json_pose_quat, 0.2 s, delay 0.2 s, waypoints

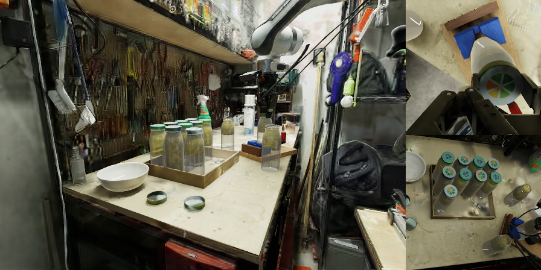R 475 -380 179, 1 -1 -100, 60 -80 2, 52. Camera 311 492 262, 46 -87 -19, -88 -47 -1
{"arm": {"position": [0.475, -0.380, 0.179], "rotation": [0.008, 0.949, 0.315, 0.004], "gripper": 0.052}}

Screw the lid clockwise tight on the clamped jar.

{"arm": {"position": [0.474, -0.380, 0.179], "rotation": [-0.001, 0.953, 0.304, -0.001], "gripper": 0.064}}
